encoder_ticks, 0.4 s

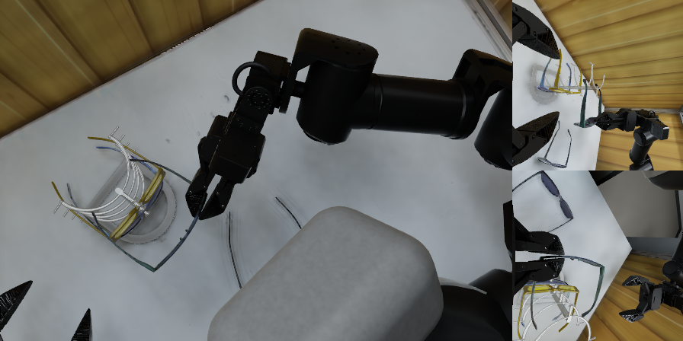R joints -36 -35 52 -119 0 20 79, 285 52 212, -33 64 -70, 78 60 18, 5. L joints 45 22 36 -120 25 -3 -69, 280 286 222, 57 -78 -25, -81 -58 -6, 91. Camera 159 23 1115, 15 -9 -98, -49 -87 0
1633,1650,2634,700,2046,2278,2948,5,2557,2297,2462,679,2327,2013,1261,91

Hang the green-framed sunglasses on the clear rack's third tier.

1572,1742,2648,845,2069,2254,2939,0,2557,2297,2462,679,2327,2013,1261,92
